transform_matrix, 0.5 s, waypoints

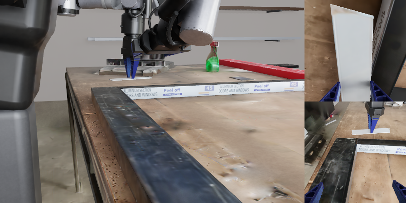R 320 30 186, -16 94 -29, 99 17 0, 91. L 327 388 79, 0 -1 -100, 24 -97 0, 40. Camera 114 -859 249, 23 95 -21, 97 -23 0
right matrix: -0.046 0.985 -0.164 0.320 0.290 0.171 0.942 0.030 0.956 -0.004 -0.294 0.186; gripper: 0.091
left matrix: 0.970 0.244 -0.002 0.327 0.244 -0.970 -0.005 0.388 -0.003 0.005 -1.000 0.079; gripper: 0.040

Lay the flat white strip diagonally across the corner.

right matrix: -0.047 0.985 -0.166 0.320 0.289 0.173 0.942 0.031 0.956 -0.003 -0.293 0.187; gripper: 0.090
left matrix: 0.852 0.524 -0.001 0.317 0.524 -0.852 -0.005 0.329 -0.003 0.004 -1.000 0.078; gripper: 0.000
